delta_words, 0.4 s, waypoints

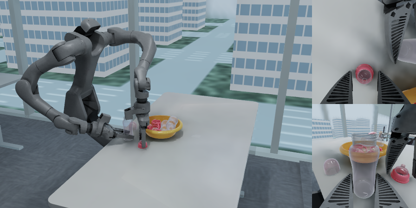R -155 821 1728, 86 34 38, 40 -1 -92, 65. L -76 822 1632, 0 100 0, -20 0 98, 72. Camera 848, 0 34 94, 100 0 0

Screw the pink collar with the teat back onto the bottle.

R left 1 down 2 tipaway 0 close 18 L down 2 near 1 tipaway 0 close 24
